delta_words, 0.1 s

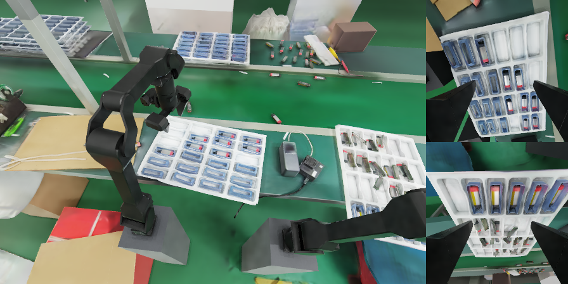R 622 584 123, 6 93 37, -97 -3 25, 86. L -138 535 458, -1 100 -1, 44 1 90, 84. Camera 700, 0 82 57, 100 0 0

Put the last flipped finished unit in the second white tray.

R left 13 up 9 away 6 tipaway 0 close 1 L right 0 open 2
